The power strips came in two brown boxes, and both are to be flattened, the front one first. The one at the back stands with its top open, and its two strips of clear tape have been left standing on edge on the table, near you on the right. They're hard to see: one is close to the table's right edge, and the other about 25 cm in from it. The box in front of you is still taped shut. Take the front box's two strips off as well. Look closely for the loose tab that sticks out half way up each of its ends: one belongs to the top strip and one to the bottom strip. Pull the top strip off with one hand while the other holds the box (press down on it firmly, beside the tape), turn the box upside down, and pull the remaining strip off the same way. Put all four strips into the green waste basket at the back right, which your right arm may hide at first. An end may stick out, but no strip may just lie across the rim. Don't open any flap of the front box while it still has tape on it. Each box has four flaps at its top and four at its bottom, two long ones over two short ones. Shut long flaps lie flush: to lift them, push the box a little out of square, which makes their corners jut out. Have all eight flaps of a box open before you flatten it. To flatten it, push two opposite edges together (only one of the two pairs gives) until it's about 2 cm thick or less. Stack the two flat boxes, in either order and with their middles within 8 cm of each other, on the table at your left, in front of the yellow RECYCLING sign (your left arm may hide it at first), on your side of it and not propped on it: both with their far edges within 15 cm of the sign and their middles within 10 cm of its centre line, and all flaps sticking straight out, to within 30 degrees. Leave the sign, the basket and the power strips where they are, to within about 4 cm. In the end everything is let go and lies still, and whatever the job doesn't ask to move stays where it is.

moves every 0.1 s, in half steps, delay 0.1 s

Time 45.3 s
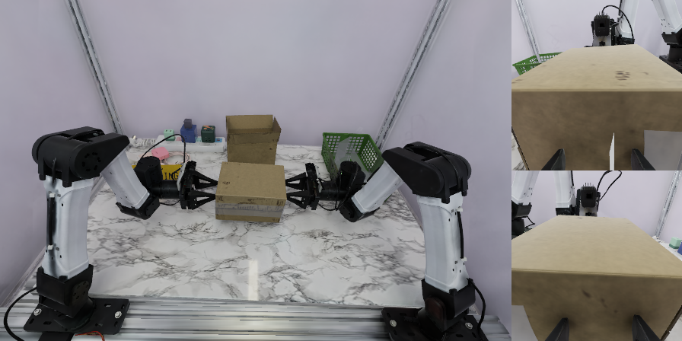C540 R525632383400499502502508600047 L478631380600501507507490401048

R484490475354488502500 L506494484355502492500
R484490475356488500500 L506494484354502493500
R484490475356488500500 L506496484354502493500
R484488475357488502500 L506496484352502492500
R484486475357488502500 L506496484351502494500
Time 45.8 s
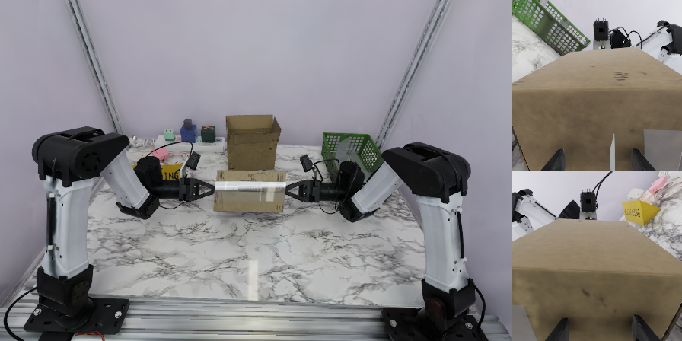C540 R525632382400500504502582557047 L478631381600501507505418443048

R484486475357488502500 L506496484352502492500
R484484475398488503500 L506498484392502495500
R484482475439488502500 L505496486433502497500
R483500477473488503500 L505518486467502501500
R483518477493488502500 L505536486485502502500
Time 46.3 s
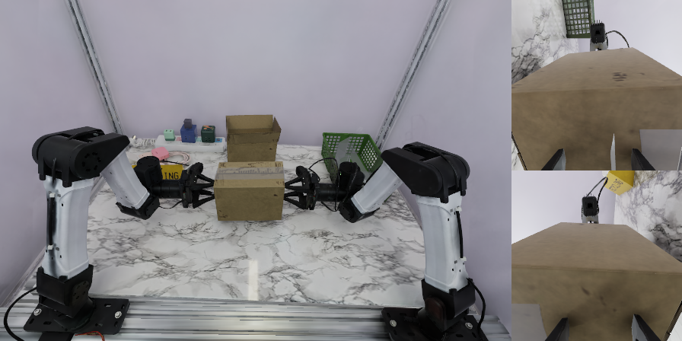C540 R525633382400502504502600498047 L478631380600502506502400501048

R483534477501488501500 L505554486493502505500
R484542475509488502500 L505562486498502506500
R484534478514488505500 L505558486503502505500
R483522480519488506500 L505548488510502504500
R482504481522488509500 L505532488513502503500
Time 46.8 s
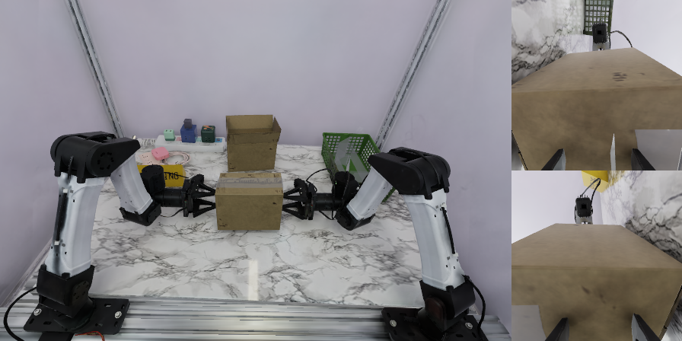C540 R525646381400506504505599488047 L478643379600506506505401510048

R483484483522488509500 L505516491511502502500
R482476481522488509500 L507504493511502502500
R494476479520488507500 L494504492510502501500
R504476480519488506500 L484504491507502501500
R512476481519488506500 L478504491506502500500
